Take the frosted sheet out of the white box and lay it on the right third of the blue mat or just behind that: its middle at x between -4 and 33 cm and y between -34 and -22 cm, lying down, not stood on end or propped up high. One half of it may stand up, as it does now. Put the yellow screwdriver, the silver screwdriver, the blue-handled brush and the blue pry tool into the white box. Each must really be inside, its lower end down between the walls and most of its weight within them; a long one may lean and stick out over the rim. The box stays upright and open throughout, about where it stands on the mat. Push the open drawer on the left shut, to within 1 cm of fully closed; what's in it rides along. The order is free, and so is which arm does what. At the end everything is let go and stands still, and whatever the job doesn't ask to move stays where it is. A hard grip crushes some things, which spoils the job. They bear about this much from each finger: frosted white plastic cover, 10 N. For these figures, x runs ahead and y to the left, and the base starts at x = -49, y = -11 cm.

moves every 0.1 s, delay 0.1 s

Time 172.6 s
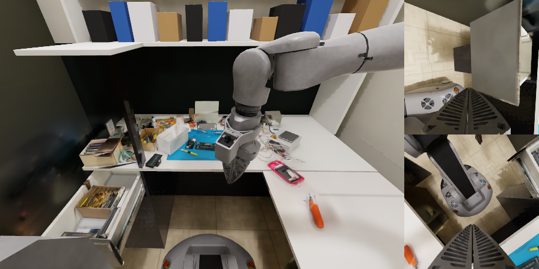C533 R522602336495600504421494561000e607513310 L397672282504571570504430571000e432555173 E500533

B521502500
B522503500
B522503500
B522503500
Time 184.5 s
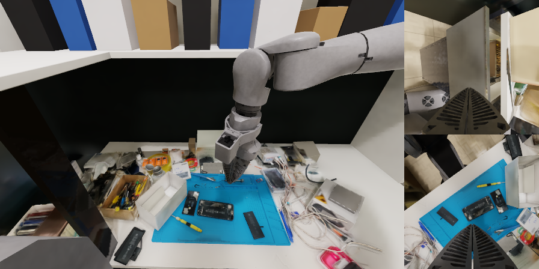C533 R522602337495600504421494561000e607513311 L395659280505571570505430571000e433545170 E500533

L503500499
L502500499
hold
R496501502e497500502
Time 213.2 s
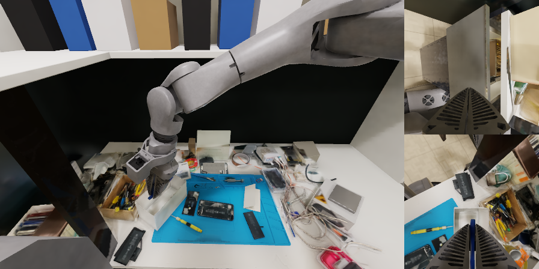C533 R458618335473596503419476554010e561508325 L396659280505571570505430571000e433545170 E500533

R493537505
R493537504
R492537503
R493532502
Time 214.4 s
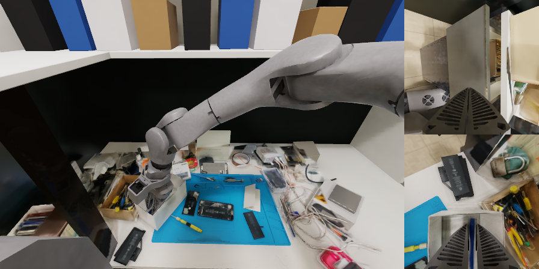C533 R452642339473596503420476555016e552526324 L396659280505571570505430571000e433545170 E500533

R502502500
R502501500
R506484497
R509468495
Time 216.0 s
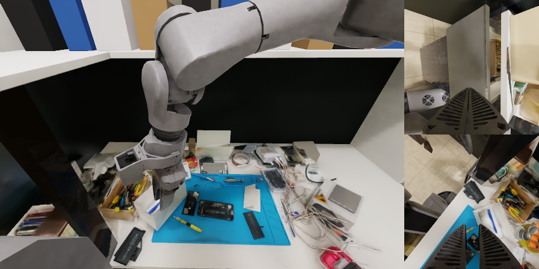C533 R470603318480598506444484582027e562501324 L396659280505571570505430571000e433545170 E500533

hold
hold
R501501499499501500500e501501500
R501504497498503500500e500502500
R501510494496505500500e499502500
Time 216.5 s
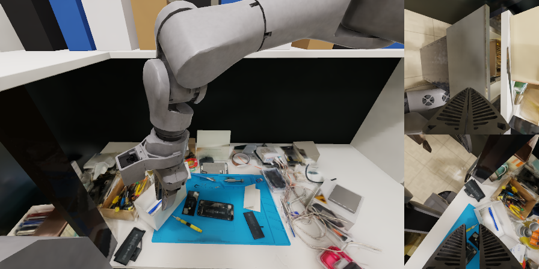C533 R471603318481598506446485583028e563502324 L396659280505571570505430571000e433545170 E500533

R502516493495507500500e498503500
R500519490494508500500e498504501
R500521490493511500500e497505501
R500523491492513500500e497505501
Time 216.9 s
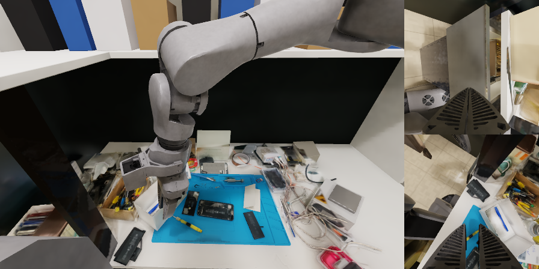C533 R472609314482598500455491589028e562503324 L396659280505571570505430571000e433545170 E500533

R500524494493515500500e497506501
R501524497494518499500e496506501
R503524500494520498500e495506501
R504524505495521498500e496506501
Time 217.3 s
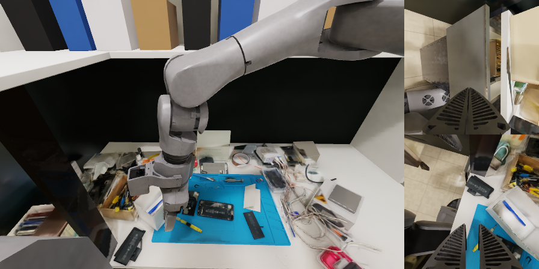C533 R473620312483598494481502598028e561505325 L396659280505571570505430571000e433545170 E500533

R506524509497522497500e496506501
R510523512498523496500e496506500
R513522515499522495500e496506500
R516521517500521494500e496505500
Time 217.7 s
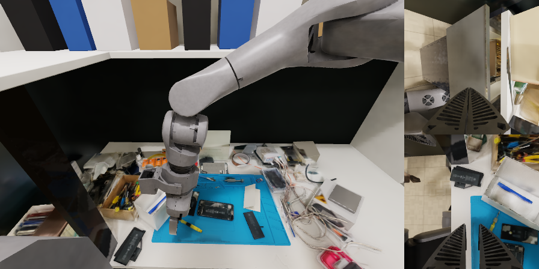C533 R478630317487599495513506599028e560508325 L396659280505571570505430571000e433545170 E500533

R518519517500520493500e496505500
R518516516501519493500e497504500
R518513515502516494500e498503500
R516510512501513495500e499502500
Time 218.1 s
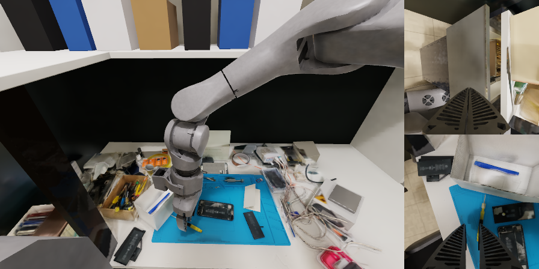C533 R485636322495600498536504593028e559509325 L396659280505571570505430571000e433545170 E500533

R512507509501510496500e499502500
R507504506501506497500e499502500
R503502502e499501500
hold
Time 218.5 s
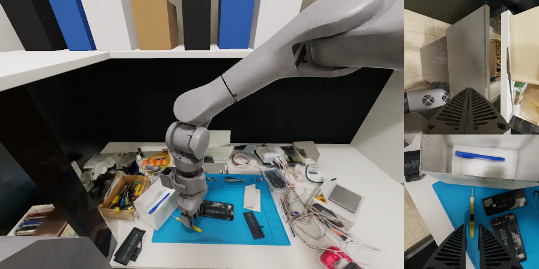C533 R489639326500600500547500588028e558510325 L396659280505571570505430571000e433545170 E500533

hold
hold
hold
hold
hold
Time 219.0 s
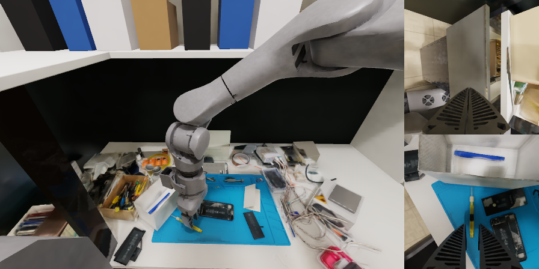C533 R490639326500600499547500588028e557511325 L396659280505571570505430571000e433545170 E500533

R495507502
R489514504
R491514502
R496511500
R499510499
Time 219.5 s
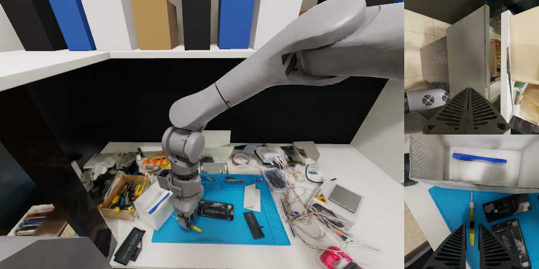C533 R487643327500600500548500588028e555514325 L396659280505571570505430571000e433545170 E500533

R500510499
R500507500500500501489
R499504501500500501489
R499502500500500500485
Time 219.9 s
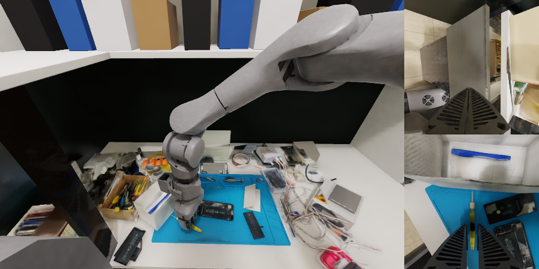C533 R487646327500600499548501588015e555516325 L396659280505571570505430571000e433545170 E500533

R499501500500499500492
hold
hold
hold
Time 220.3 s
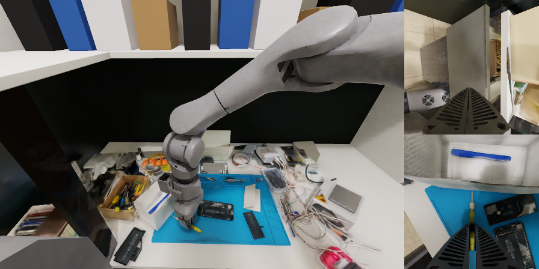C533 R486646327500600499548501588010e555516325 L396659280505571570505430571000e433545170 E500533

R504489498
R508479496
R509468500501495500500
R509462504502489501500
R509458507502485501500
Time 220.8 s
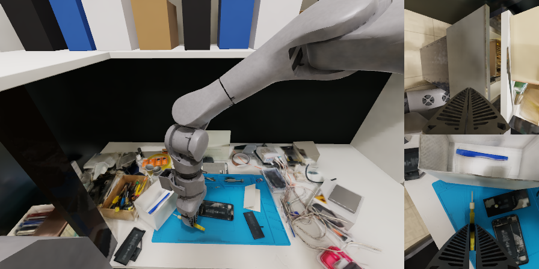C533 R489638325500600499543500590010e558510325 L396659280505571570505430571000e433545170 E500533

R511457507502483500500
R511457508502482500500
R512457507502482500500
R512458507502483500500
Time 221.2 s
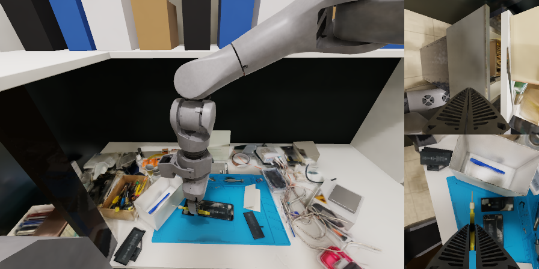C533 R493622327499600501520499598010e563501324 L396659280505571570505430571000e433545170 E500533

R512459507502484500500
R508476505501491500500e510478493
R505491503e503482494
R499496504
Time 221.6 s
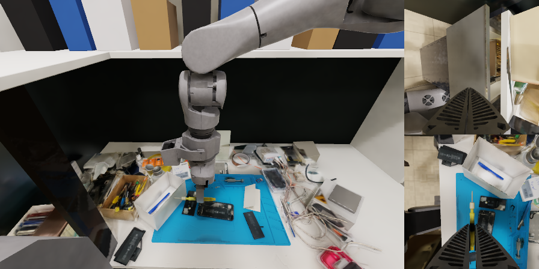C533 R497610328499600502504498600010e568495322 L396659280505571570505430571000e433545170 E500533

R498498502
hold
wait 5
R498500501e501500500
R492501505501499502500e500501500
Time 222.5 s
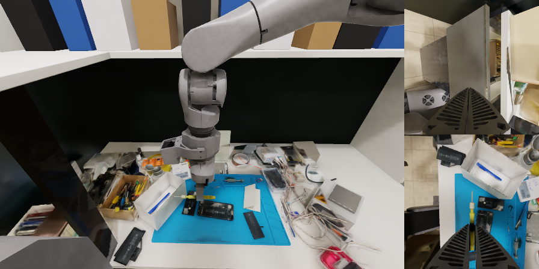C533 R496610328498600503503497600010e567493321 L396659280505571570505430571000e433545170 E500533

R483502511502497504500e499502500
R474503514502495506500e497503501
R468504516502494507500e495504501
R463503518502492508500e493505502
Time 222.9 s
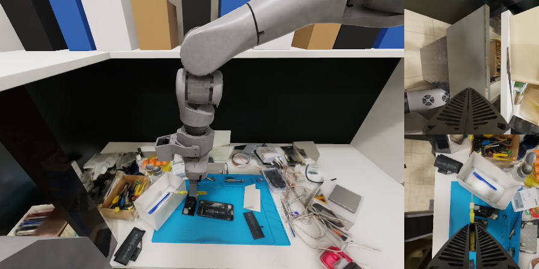C533 R489610334492599506498494600010e566493322 L396659280505571570505430571000e433545170 E500533

R460502518502489508500e492506502
R459502516502487508500e491507502
R460502512502484507500e490507502
R462501509503482505500e489507502
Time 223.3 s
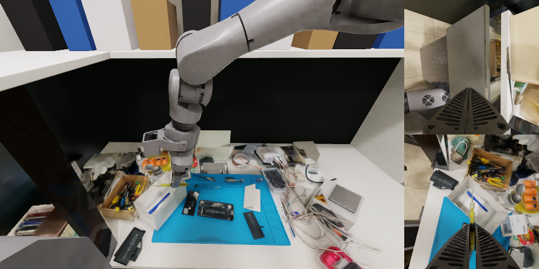C533 R473610342480598508482488598010e563495322 L396659280505571570505430571000e433545170 E500533

R467501505503480503500e488508502
R475503502503479501500e489508501
R483506500502478499500e490508501
R490507499503478496500e490508501
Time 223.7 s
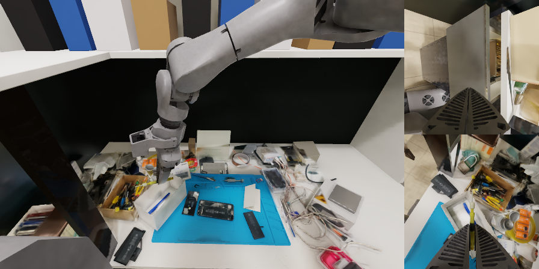C533 R462610345475597506455482587010e559498323 L396659280505571570505430571000e433545170 E500533

R497507500503479494500e490508501
R503508500503481493500e491507500
R508509502503483493500e493506500
R510508502503485493500e494505500
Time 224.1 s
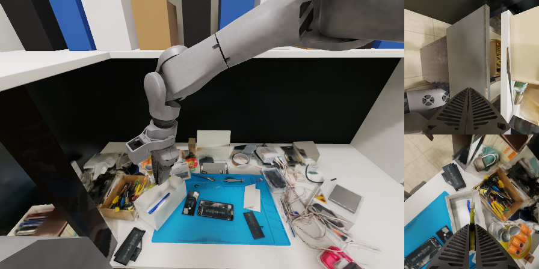C533 R462613346482598505430483569010e555500323 L396659280505571570505430571000e433545170 E500533

R511506503503488493500e494505500
R509505503502491494500e495504500
R505504501501495496500e497503500
R502503500e499502500
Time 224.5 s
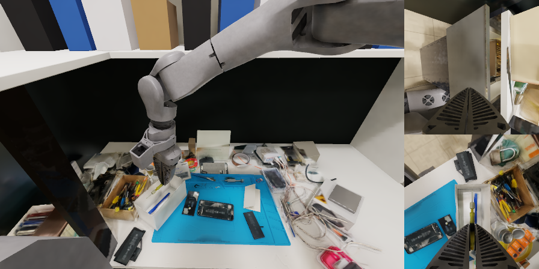C533 R467615347491599507418488556010e553502323 L396659280505571570505430571000e433545170 E500533

hold
hold
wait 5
R496512501
R491525503500499501500
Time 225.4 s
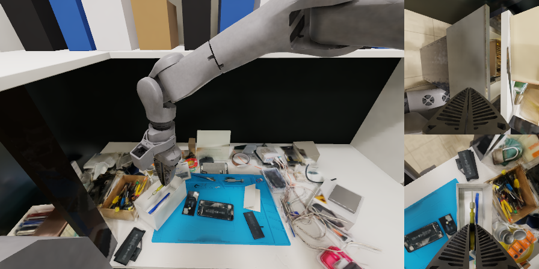C533 R466616347491599507418489556010e552503323 L396659280505571570505430571000e433545170 E500533

R491534502
R492535500
R493535500
R493535500
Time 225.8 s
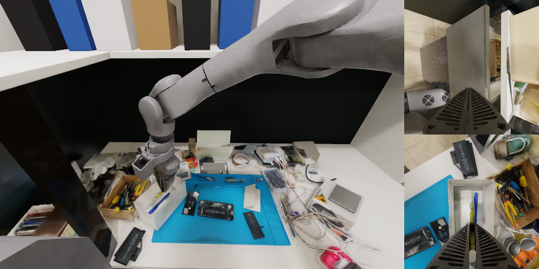C533 R464628349490599507418488555010e549511324 L396659280505571570505430571000e433545170 E500533

R494531500
R495526499e495527499
R496519499e497523499
R497514497
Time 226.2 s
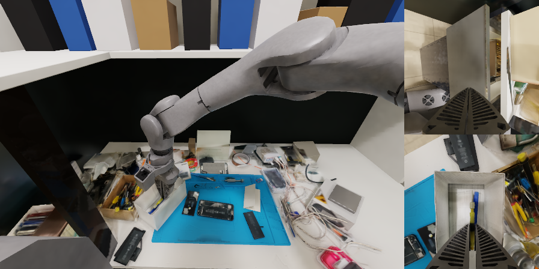C533 R462640349490599507417488554010e546521323 L396659280505571570505430571000e433545170 E500533

R498507500499501500513
R499502500500500500513
R499500500500500500510
hold
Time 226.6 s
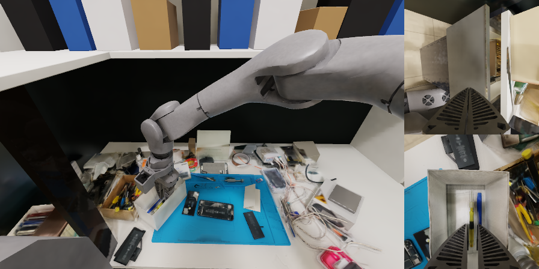C533 R462642349490599506417488555021e546524323 L396659280505571570505430571000e433545170 E500533

hold
hold
hold
R502485498
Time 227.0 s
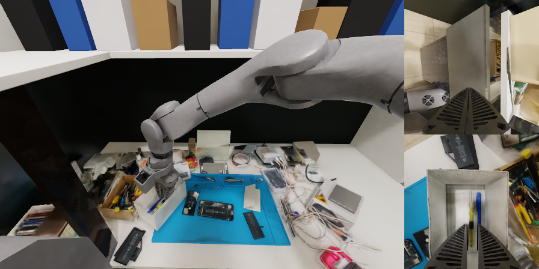C533 R462642350490599507418488555021e546523323 L396659280505571570505430571000e433545170 E500533

R504470496
R506458499
R508454501
R508454502
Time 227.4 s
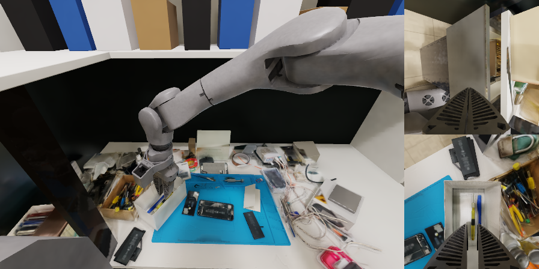C533 R463631347490599506417489555021e549516324 L396659280505571570505430571000e433545170 E500533

R509455502e515474500
R513462505500508500500e514479500
R517468509499514499500
R519472510499517499500
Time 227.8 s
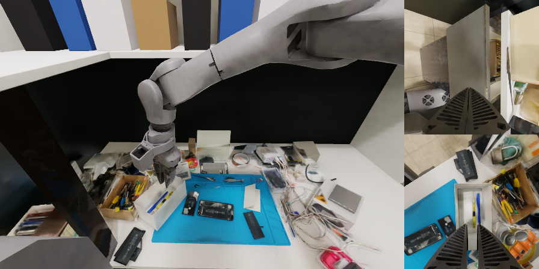C533 R467616347491599506420489560021e553507324 L396659280505571570505430571000e433545170 E500533

R518472510499517499500
R512483507499510499500
R504492504500503500500
R500497501
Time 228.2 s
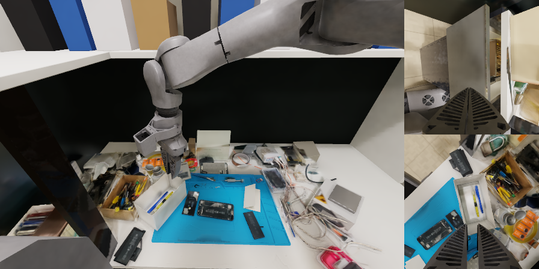C533 R472608350493600506431491572021e556502323 L396659280505571570505430571000e433545170 E500533

R500498500
hold
R499498501
R499498501
hold
R514508512499507500500e508503501
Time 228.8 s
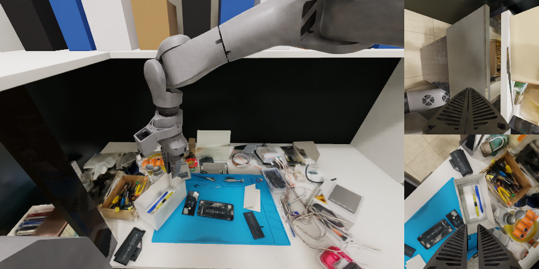C533 R472608350493600506431491572021e557502324 L396659280505571570505430571000e433545170 E500533

R553531539496524500500e528511504
R607559563494542499500e551520504
R580542544496530499500e538515502
R595545536497532498500e540517498
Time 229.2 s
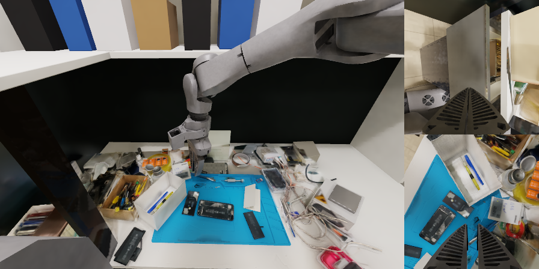C533 R496621365495600503460496592021e568506324 L396659280505571570505430571000e433545170 E500533

R620556531496538496500e547520495
R592540521497527495500e533515496
R549521507498515498500e518509496
R523511501499507499500e509504498
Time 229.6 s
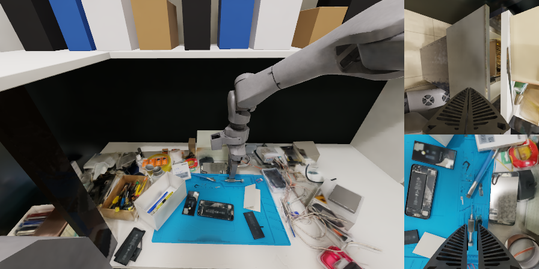C533 R531637376499600500500500600021e581511323 L396659280505571570505430571000e433545170 E500533

R515508500500503499500
R502503498
R502502497
R501502498
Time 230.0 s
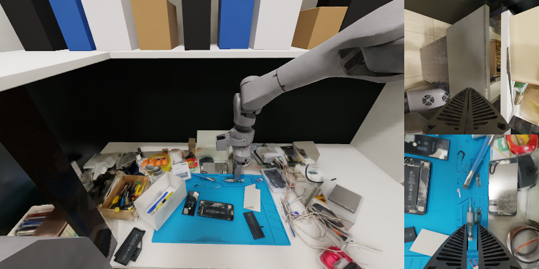C533 R535638376500600500503500600021e583512323 L396659280505571570505430571000e433545170 E500533

R501502499
R501501499
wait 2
R495506498
R490511496499498500500
R490511497
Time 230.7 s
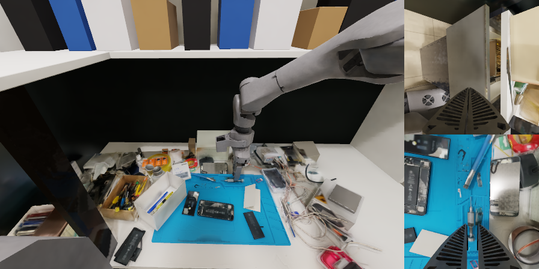C533 R534640375501600499503501600021e583513323 L396659280505571570505430571000e433545170 E500533

R493509499
R496508500
R497508501
R497506502
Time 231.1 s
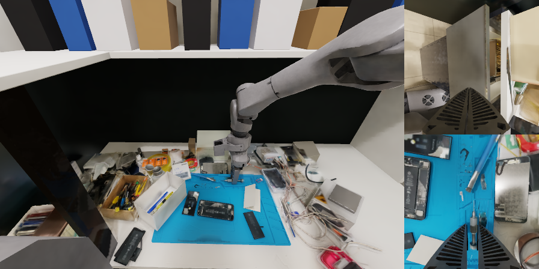C533 R533644374500600498502502600021e581516323 L396659280505571570505430571000e433545170 E500533

R498504503
R498501502501499500487
R498500501501499500487
R498500501501500500494
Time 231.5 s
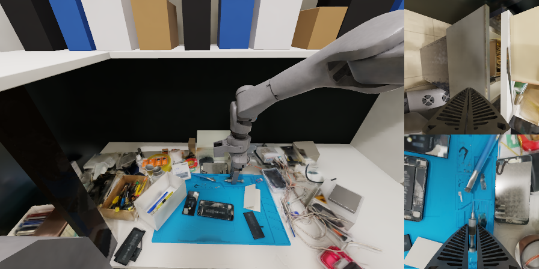C533 R533645374501600499502501600015e580517324 L396659280505571570505430571000e433545170 E500533

R498500501501500500495
R498500501500500500495
R497488500
R497476499
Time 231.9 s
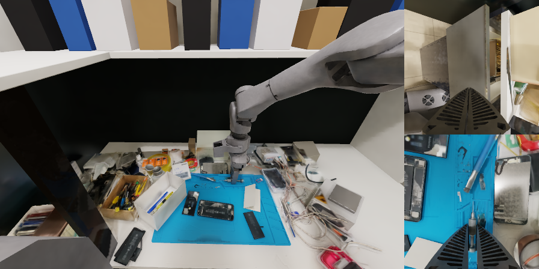C533 R532645375501600499502501600015e580516324 L396659280505571570505430571000e433545170 E500533

R487469496501493501490
R477469493501487501490
R468470490501482500490
R465470489501481500490
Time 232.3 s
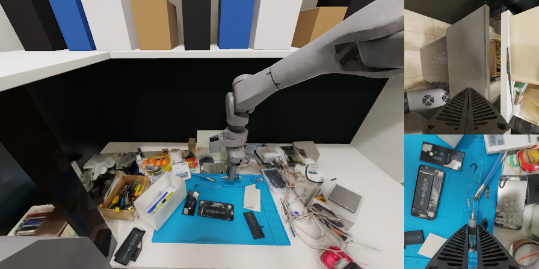C533 R527635371500600499490501600015e579509323 L396659280505571570505430571000e433545170 E500533

R464471488501481500490
R465471489501481500490
R464471488501481500490
R464471488501481500490
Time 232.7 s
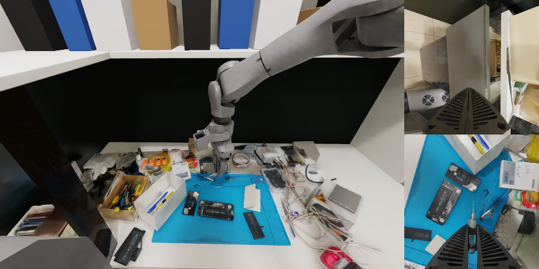C533 R513624365501600499465501594015e573501323 L396659280505571570505430571000e433545170 E500533

R466473488501481500490
R468474488501482500490
R481484494500489500490
R493493500500496500490
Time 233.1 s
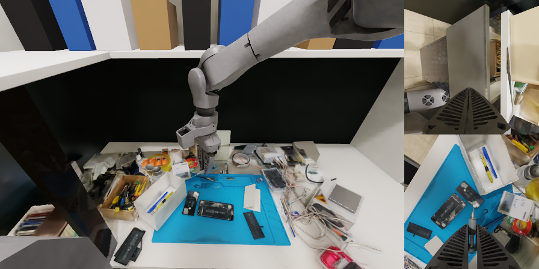C533 R501615360501600499445501583015e568496322 L396659280505571570505430571000e433545170 E500533

R500498503
hold
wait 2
R489499499501496500490e493502500
R461501491501488500490e473509502
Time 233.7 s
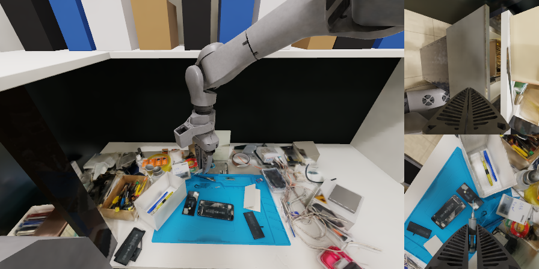C533 R499614360501600500442501581015e563497322 L396659280505571570505430571000e433545170 E500533

R428503477501480500490e450519502
R412507462500475500490e437527498
R418508453498477500490e440527493
R444507461498484500490e458521492
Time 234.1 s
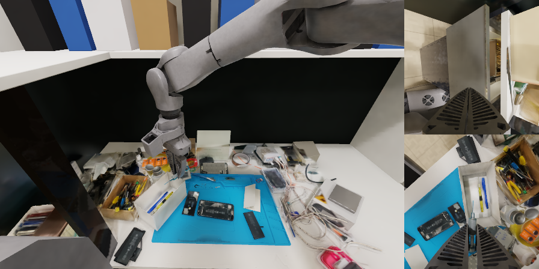C533 R473614352501600501423500564015e550502322 L396659280505571570505430571000e433545170 E500533

R474504480499493500490e481511496
R494503494
hold
hold
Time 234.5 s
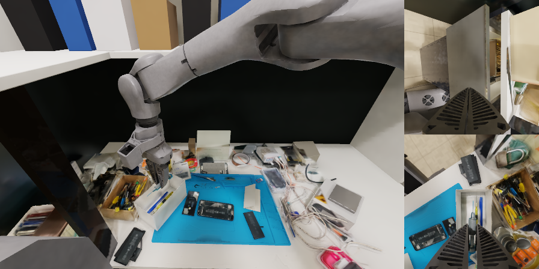C533 R463615345501600500417501556015e540506321 L396659280505571570505430571000e433545170 E500533

hold
R498513500
R497525500
R498533500
R498535499
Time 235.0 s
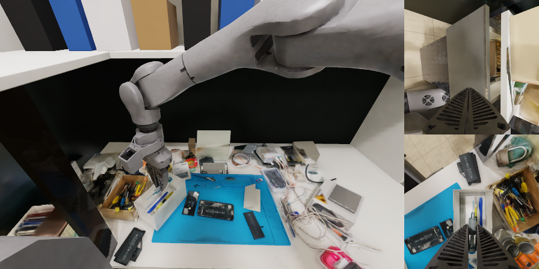C533 R462621345500600500417500556015e539510321 L396659280505571570505430571000e433545170 E500533

R498535499
R498535498
R499529499
R499524498e499524499
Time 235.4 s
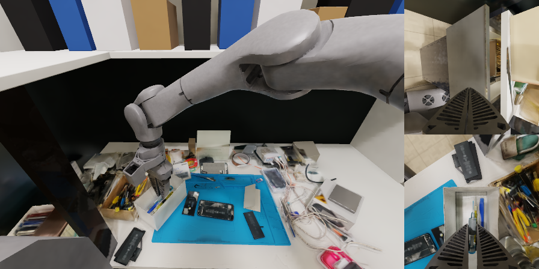C533 R462635345501600500417501556015e537520321 L396659280505571570505430571000e433545170 E500533

R499518499e500522499
R500515497
R501508500500501500514
R501503501500501500508
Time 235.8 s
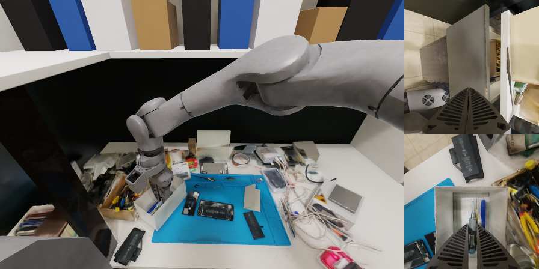C533 R461640345500600500417501555015e537525320 L396659280505571570505430571000e433545170 E500533

R501501501500501500506
hold
hold
hold
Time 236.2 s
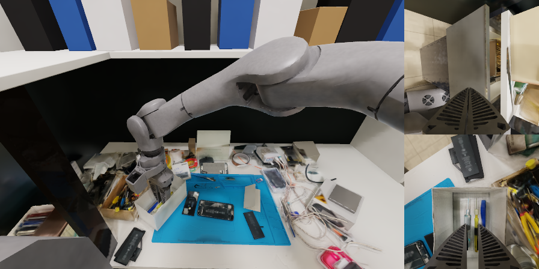C533 R461641345500600499417501555022e537525320 L396659280505571570505430571000e433545170 E500533

R501485500
R501469500
R501455500
R503451501
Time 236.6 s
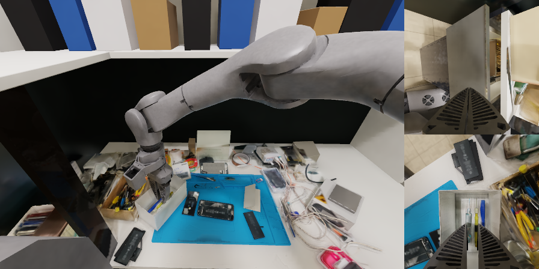C533 R462633344500600499417501556022e538521321 L396659280505571570505430571000e433545170 E500533

R507453504501503500500
R510457507501505501500
R518465513500510502500
R525470518499515503500
